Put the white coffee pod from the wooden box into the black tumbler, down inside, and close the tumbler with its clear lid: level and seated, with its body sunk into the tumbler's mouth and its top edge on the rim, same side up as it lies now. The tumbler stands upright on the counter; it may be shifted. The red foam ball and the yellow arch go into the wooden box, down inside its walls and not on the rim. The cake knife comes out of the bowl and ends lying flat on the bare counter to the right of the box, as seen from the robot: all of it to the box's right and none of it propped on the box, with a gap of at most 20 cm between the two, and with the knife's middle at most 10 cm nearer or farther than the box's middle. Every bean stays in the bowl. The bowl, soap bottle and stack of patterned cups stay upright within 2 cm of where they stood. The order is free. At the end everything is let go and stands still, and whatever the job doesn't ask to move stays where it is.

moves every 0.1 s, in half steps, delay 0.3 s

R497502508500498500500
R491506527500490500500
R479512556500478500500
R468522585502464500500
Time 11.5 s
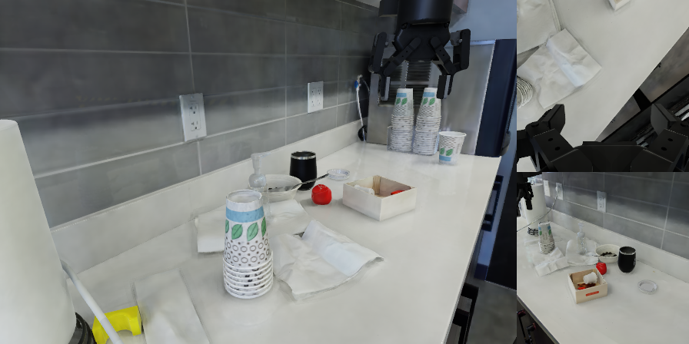C518 R564512382499600501600501495085

R457534608502454502500
R449548625502448502500
R442564636502442502500
R435580641502438500500
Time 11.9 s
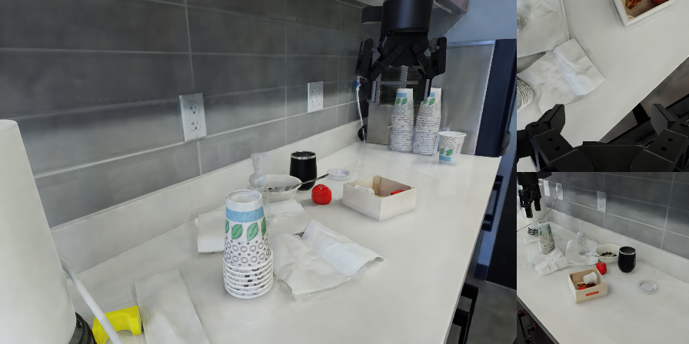C518 R559515396498600502599501514085

R433594641502436500500
R434606635502436500500
R437616626504440502500
R441618610504444502500
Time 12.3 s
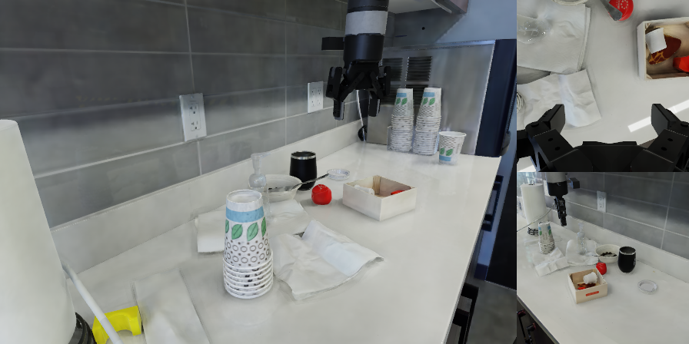C518 R548528422497600503587502550085

R447612592502450500500
R455600571502456500500
R466580550500466500500
R479552528500480500500
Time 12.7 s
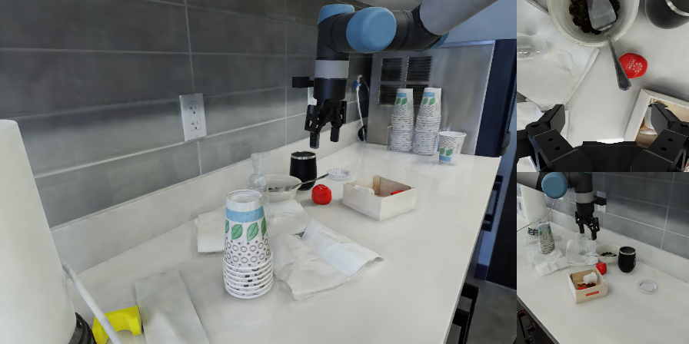C518 R537549443494600504563501577085

R489524511500492500500
R496508502
R498504498
R500506496
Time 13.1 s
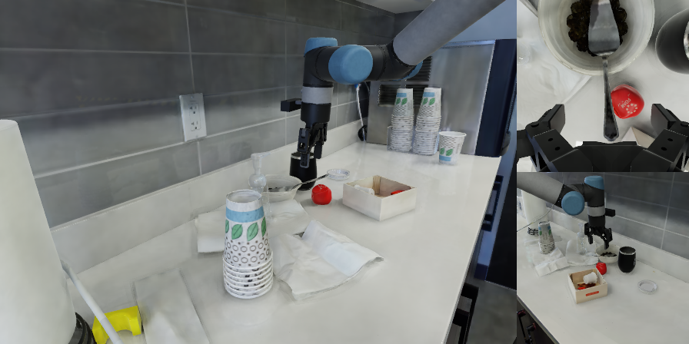C518 R533559451494600504551500586085

R500506496
R500506496
R500504496
R500504496
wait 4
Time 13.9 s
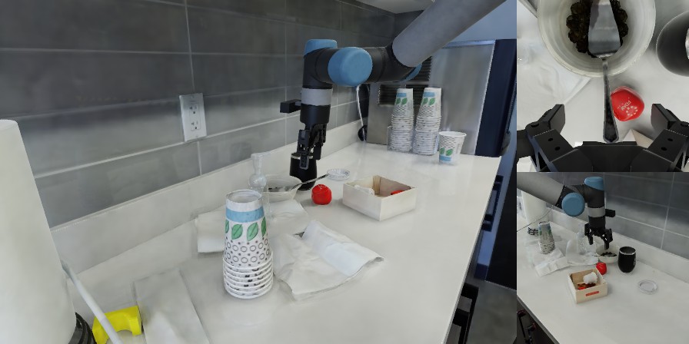C518 R533560450494600504551500586085

R498512502493496489460
R496524504486494478460
R496526504487492474460
R498526504487494474467
R497524506487492472481
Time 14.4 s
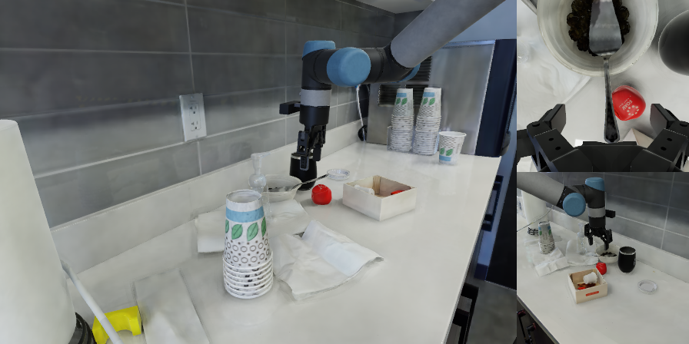C518 R533562450500600500549501587069

R497524508487494474493
R497522506494496485500
R500522504
R500522504
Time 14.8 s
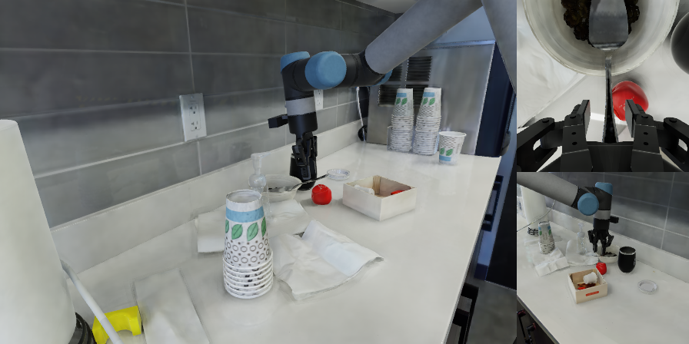C518 R532567451517598491545501590036

R500518502
R500508502
hold
hold
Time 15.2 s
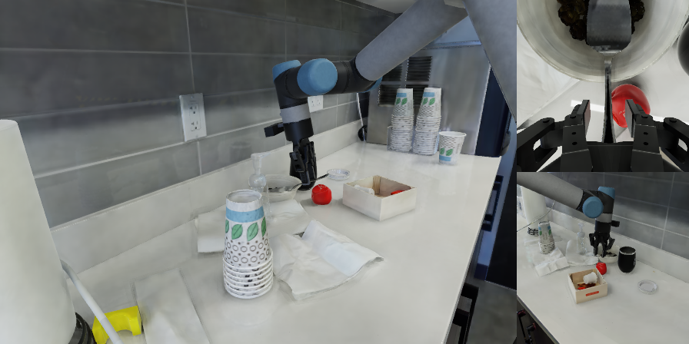C518 R532571451519598490544500590036

hold
R502500502500500500464
R502500502500500500464
R500500500500500500466
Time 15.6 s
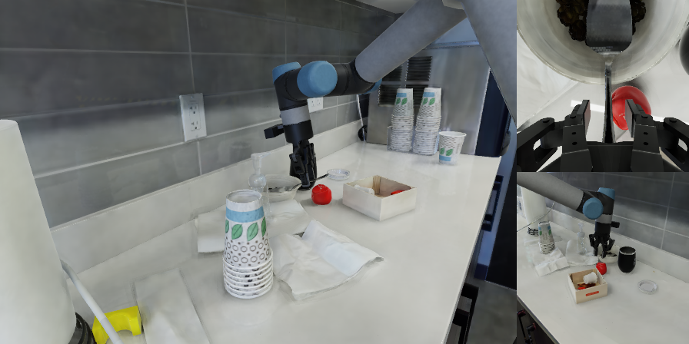C518 R532571451519598490544500590036

R500500500500500500480
R500500502500500500490
R500500502500500500490
R500496500500500500490
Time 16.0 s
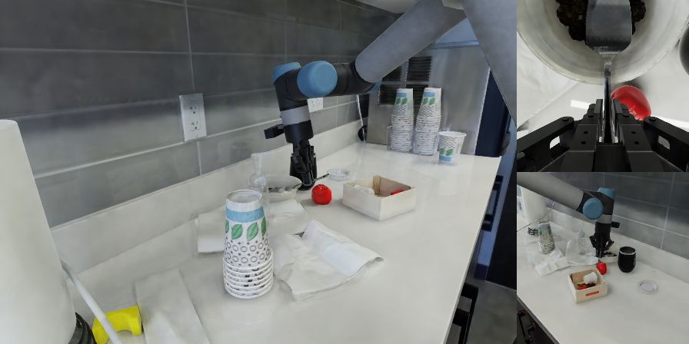C518 R532571451519598490544500590010

R502494500
R502486500
R500480500
R500470502509500513490
R498464504515500526490
R498470504513500524490
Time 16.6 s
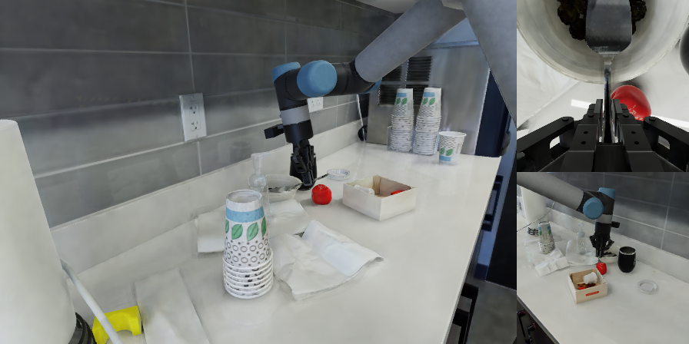C518 R532570451519598490544501590010

R498470502511500523490
R498468502513500526490
R500470500511500523490
R500482502507500511490
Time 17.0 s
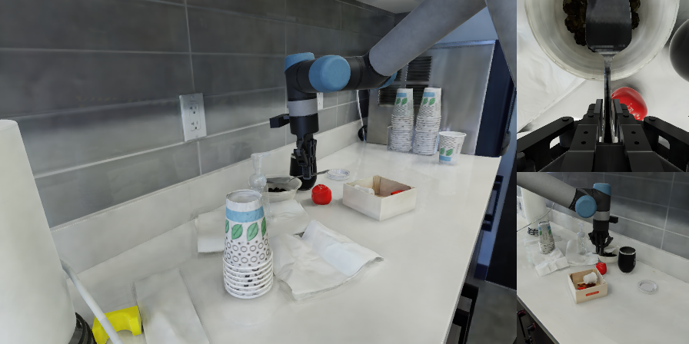C518 R531566451506600497544500590010

R502492500
R502494500
R502494500
R502494500
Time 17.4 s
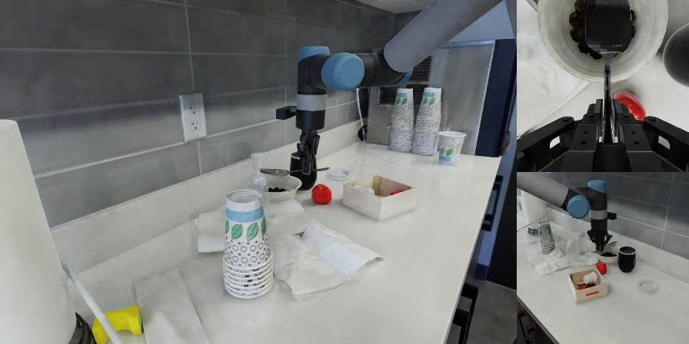C518 R531563451496600502544500590010

R500496500
hold
hold
hold
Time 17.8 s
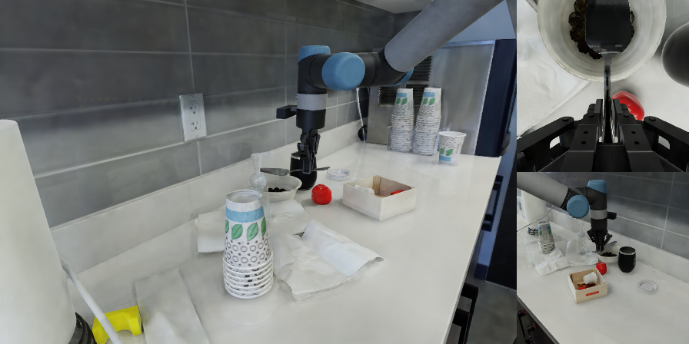C518 R531563451496600502544500590010

R552456520500510500490
R652376546500528500490
R692344549500534500490
R626396527500522500490
R537468508
hold
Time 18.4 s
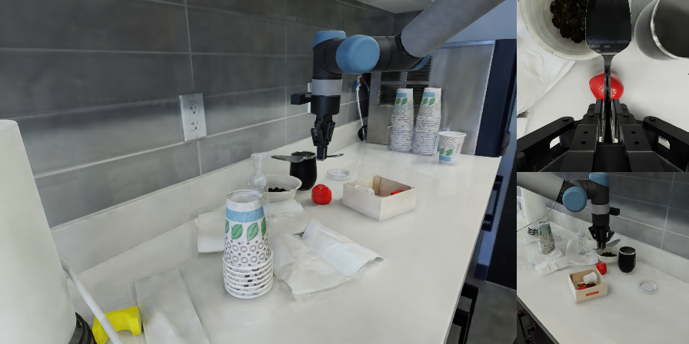C518 R552546457497600502556500583010

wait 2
R529518509500504500490
R608564521500518500490
R709618524500536500490
R778656502500550500490
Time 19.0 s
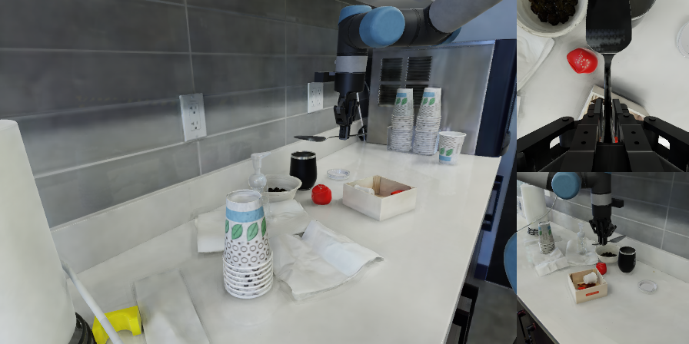C518 R558542458497600502558500581010

R692608492500534500490
R679602465498534500490
R665594451498532500490
R668596441498534500490
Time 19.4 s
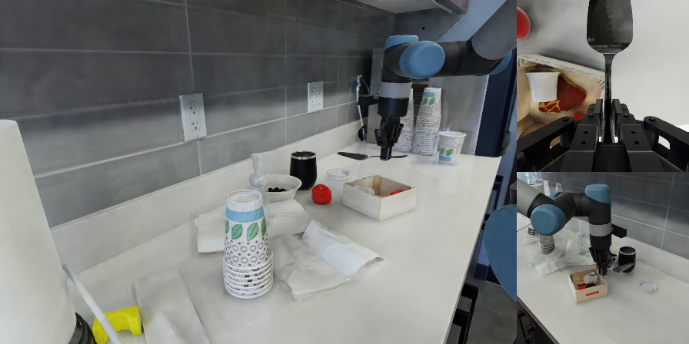C518 R598564460497600504577500564010

R574546468500516500490
R517516490
R500506498
R500506496
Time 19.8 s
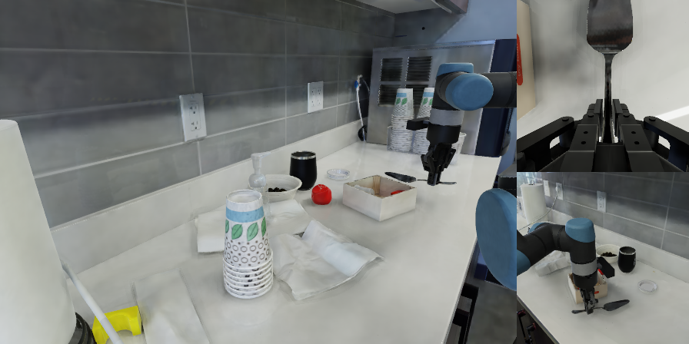C518 R622577453498600504586499551010

R500506498
R500504498
hold
hold
hold
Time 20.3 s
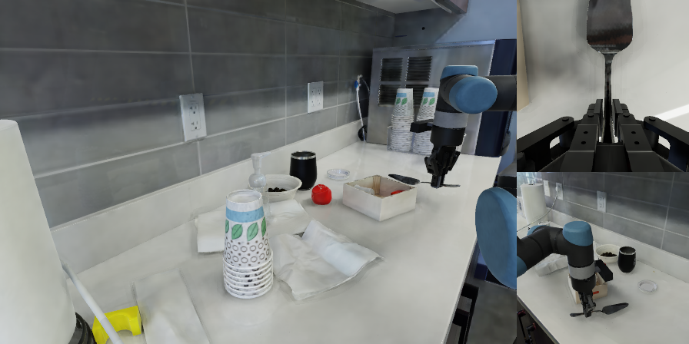C518 R622577453498600504586500550010

R500512500
R500520500
R500528498
R500524498
R500524498
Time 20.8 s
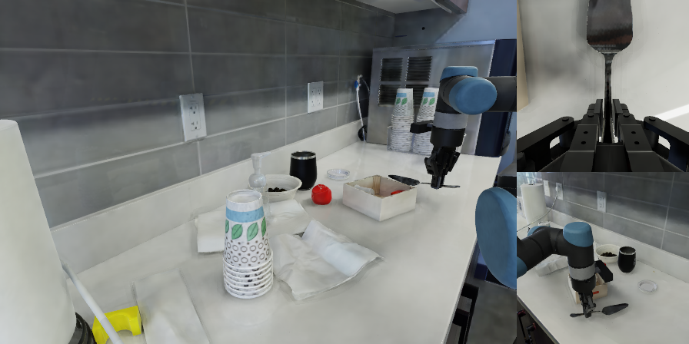C518 R622579453498600504586500550010

R500520498
R500514498
R500506498
hold
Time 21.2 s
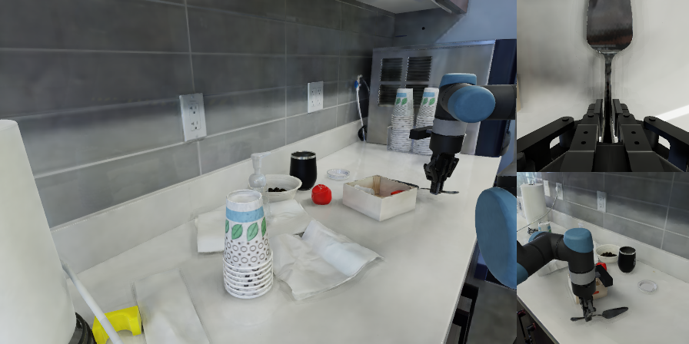C518 R622583453498600504586500550010

hold
R500502498500500500520
R500502498500500500520
R500502500500500500520
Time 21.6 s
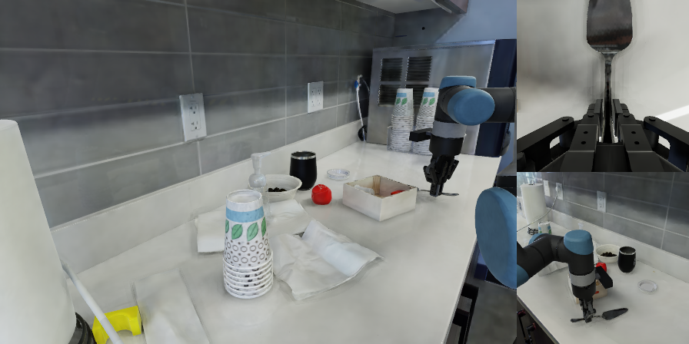C518 R622584453498600504586500550010

R500502500500500500511
R500498500
R500494500
R500482500
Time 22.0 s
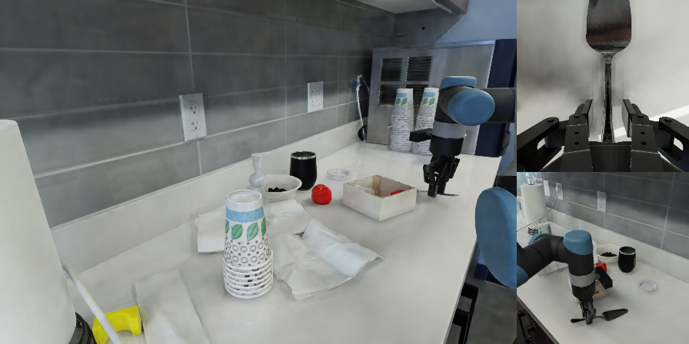C518 R622584452498600504586500550030

R500472502
R500464502500500500520
R500462504500500500520
R500466504500500500519
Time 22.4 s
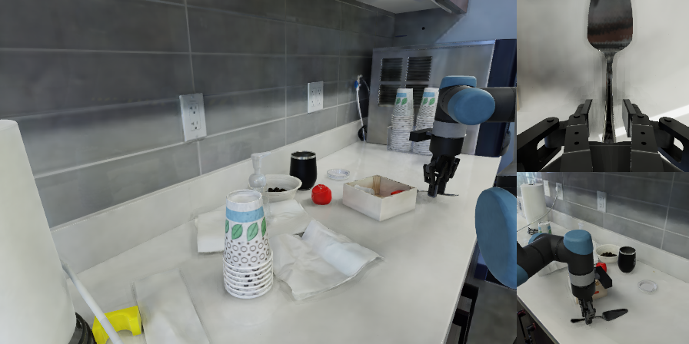C518 R622582452498600503586500550030

R502478504502500500507
R500488504
R500492504
R500492502
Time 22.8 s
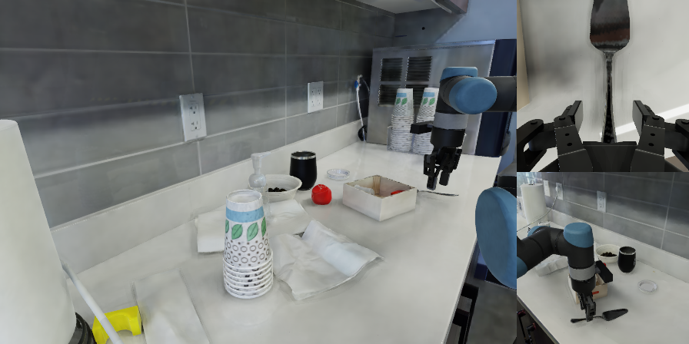C518 R622578452498600503586501550050

R500492502
R500494502
R498496502
hold
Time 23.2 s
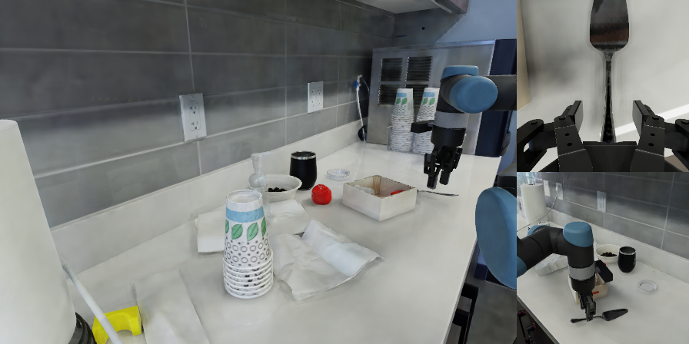C518 R622577452498600503586500550050

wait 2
R482494498499498506500
R437482489499492522500
R380460474497486544500
R339438461497484560500
R330420456497486564500
